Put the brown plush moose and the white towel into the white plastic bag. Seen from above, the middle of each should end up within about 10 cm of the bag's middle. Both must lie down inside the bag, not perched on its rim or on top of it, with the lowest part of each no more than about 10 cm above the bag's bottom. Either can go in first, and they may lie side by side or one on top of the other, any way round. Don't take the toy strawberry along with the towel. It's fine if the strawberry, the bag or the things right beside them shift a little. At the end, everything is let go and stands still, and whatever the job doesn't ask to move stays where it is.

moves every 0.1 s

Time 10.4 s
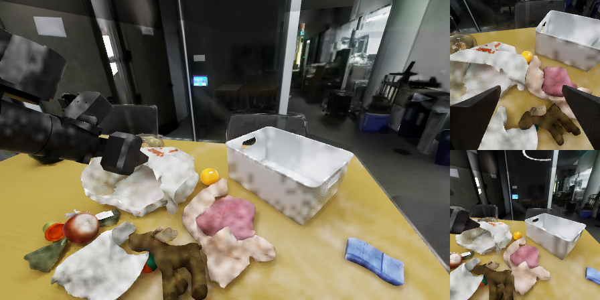C528 R448547332531563571592498461086

R501502499
R504508497498498498500
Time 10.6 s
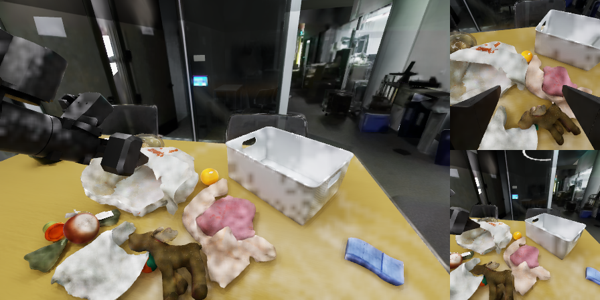C528 R448548332531563571592498461086

R509516494495496496500
R513524490493495494500
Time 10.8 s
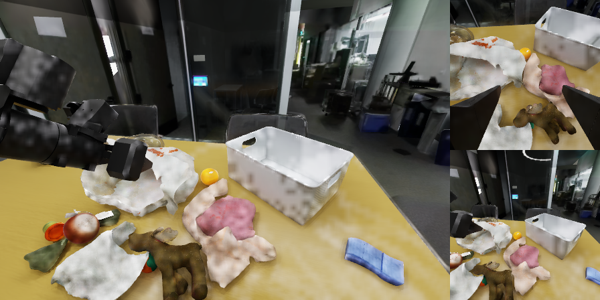C528 R450551331531565570593495463086

R515531487492493493500
R516537483491492492500
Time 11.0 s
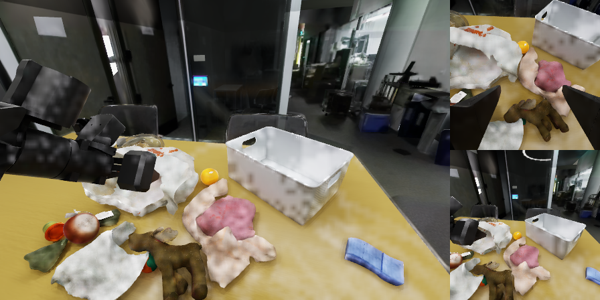C528 R453557328531567567594489467086

R516543479491491492500
R516547476490490492500
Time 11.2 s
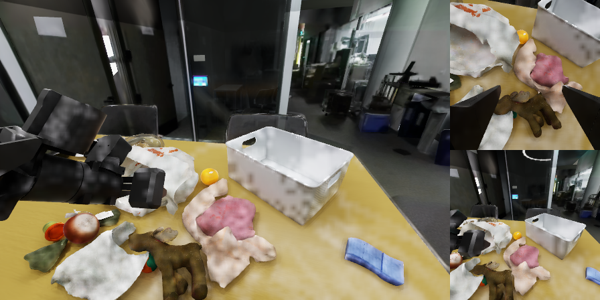C528 R457568323531571564595480476086

R513549474491490492500
R510550473491490492500
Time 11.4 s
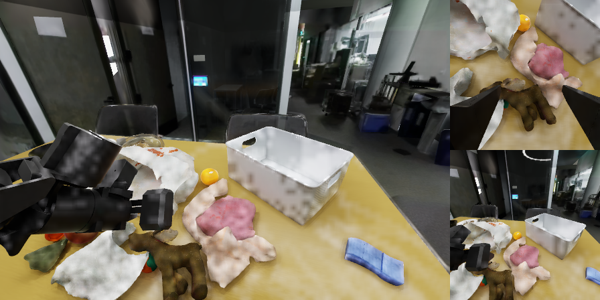C528 R459578317530573561595474485086

R507549474492490493500
R504546475494490494500
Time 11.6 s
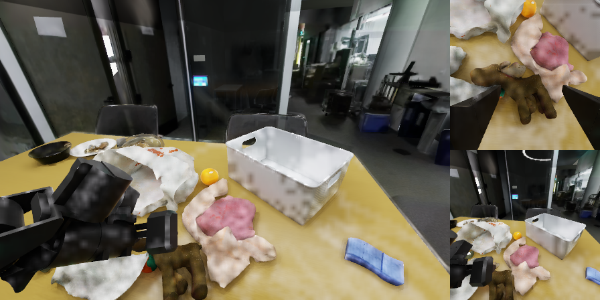C528 R460587312529575560595469493086

R501541477495491495500
R500534481496493496500
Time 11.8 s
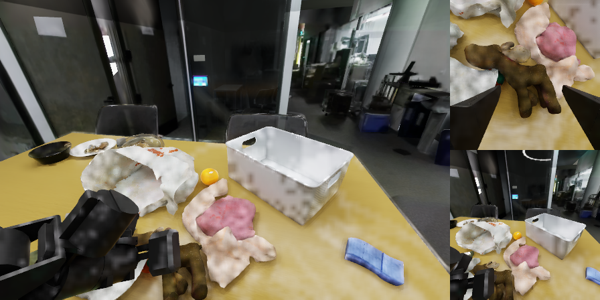C528 R461595307528576559594466499086

R499526486497495497500
R499515492498497498500
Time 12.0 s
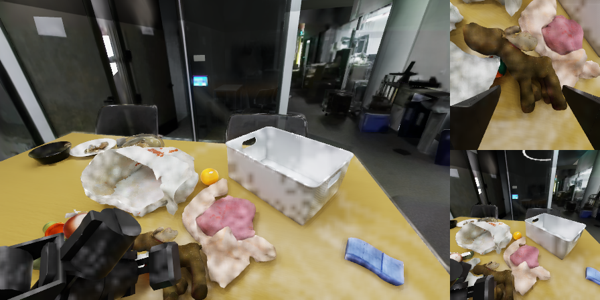C528 R460600305527577558593464503086

R500505496
hold
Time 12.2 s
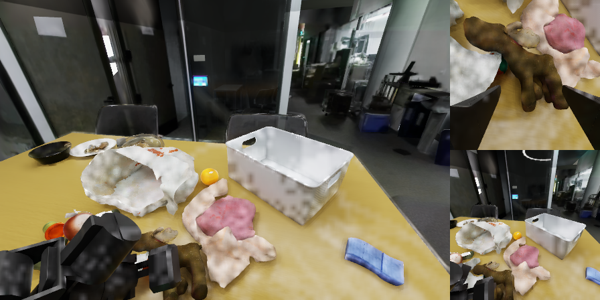C528 R460600304527577558593464504086

hold
hold
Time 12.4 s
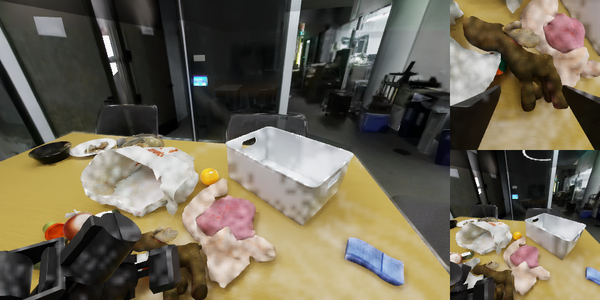C528 R460600304527577558593464503086

hold
R502506501500500500479
R504511502500500500479
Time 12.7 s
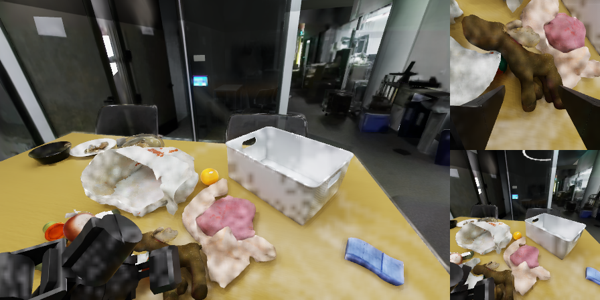C528 R460601304527577558593464504074

R503513502500500500491
R504512502500500500494
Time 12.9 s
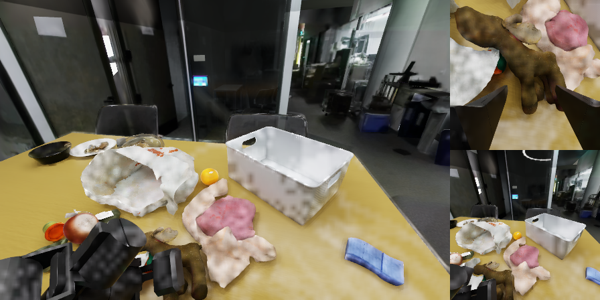C528 R461604305527577558593464504061

R504513502500500500484
R505514503
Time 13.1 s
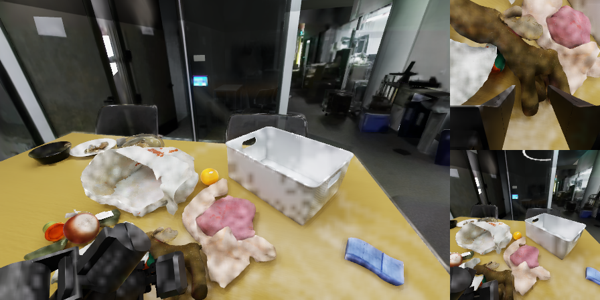C528 R462607305527577558593464503048

R503509502500500500505
R504509502
